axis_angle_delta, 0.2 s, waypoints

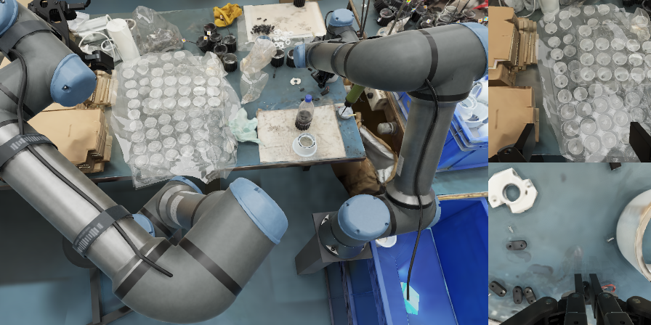R 626 -370 33, -1 -1 -100, 38 -92 0, 8. L 373 363 430, 49 0 -87, 0 -100 0, 88. Camera -194 24 961, 46 -3 -89, -9 -100 -1

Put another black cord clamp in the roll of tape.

right position: 0.2 0.0 3.4; rotation: 0.09 -1.00 0.05 0.4; gripper: 0.8
